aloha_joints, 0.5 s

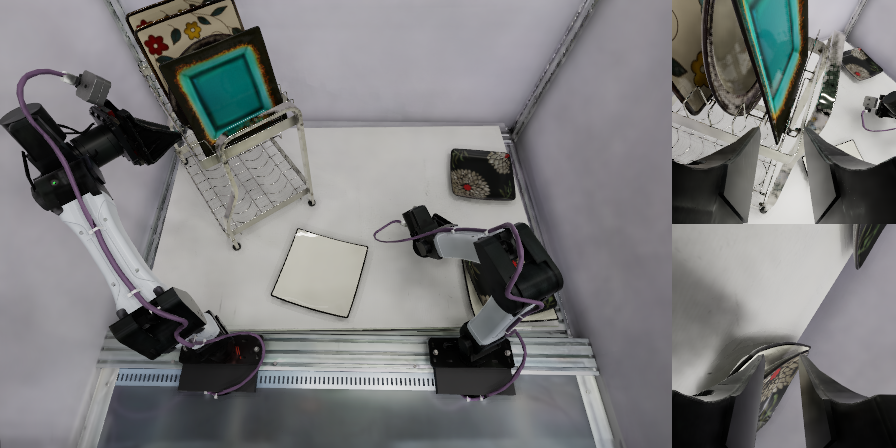R joints 25 95 38 -11 49 -36, 302 -323 54, 55 -58 -61, 51 -34 79, 29. L joints 38 77 95 -35 76 5, 317 346 452, 77 -63 -11, -60 -77 20, 38. Camera -171 15 969, 49 1 -87, 2 -100 -1
[0.656, 1.341, 1.661, -0.612, 1.329, 0.084, 0.42, 0.444, 1.660, 0.664, -0.190, 0.850, -0.637, 0.32]

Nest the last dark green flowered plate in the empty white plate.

[0.656, 1.341, 1.661, -0.612, 1.329, 0.084, 0.42, 0.148, 1.610, 0.557, 0.326, 0.409, -1.236, 0.33]
